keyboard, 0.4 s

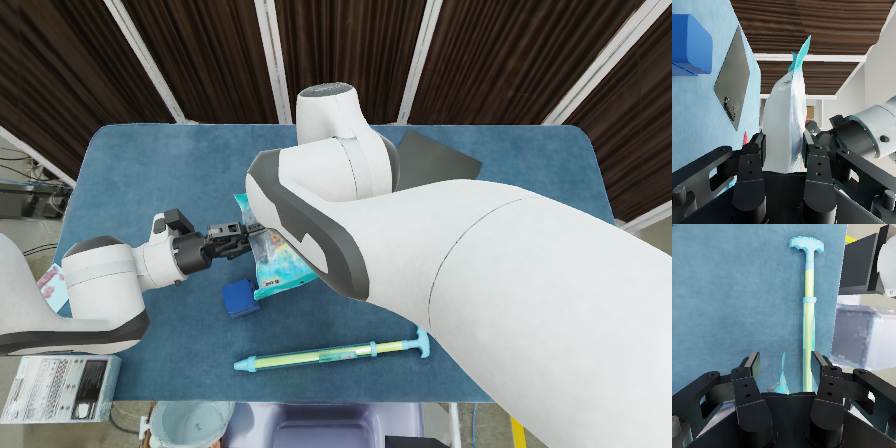R 11 652 188, 6 90 -44, 9 -44 -89, 50. L -142 660 256, 94 1 33, 1 -100 0, 32. Camera 831, 1 92 38, 100 -1 0

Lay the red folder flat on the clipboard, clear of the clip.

R> d22 r7 w3 L> a4 r1 s1 x32
